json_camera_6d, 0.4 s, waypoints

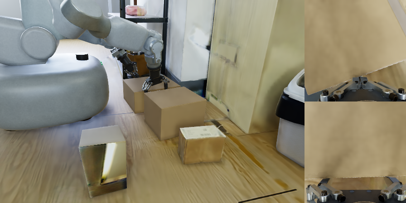R 23 -33 1092, 8 74 67, 90 -34 26, 97. L -72 -126 1278, 56 75 34, -82 49 29, 0. Camera 507, 1 -91 -41
{"right": {"position": [0.023, -0.033, 1.092], "rotation": [-0.418, -0.586, 0.695, 0.905, -0.339, 0.258], "gripper": 0.097}, "left": {"position": [-0.072, -0.126, 1.278], "rotation": [-0.047, 0.445, -0.894, -0.824, 0.488, 0.286], "gripper": 0.000}}

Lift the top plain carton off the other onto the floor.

{"right": {"position": [0.013, -0.027, 1.106], "rotation": [-0.427, -0.599, 0.678, 0.902, -0.337, 0.271], "gripper": 0.097}, "left": {"position": [-0.072, -0.113, 1.270], "rotation": [-0.061, 0.427, -0.902, -0.824, 0.489, 0.287], "gripper": 0.000}}
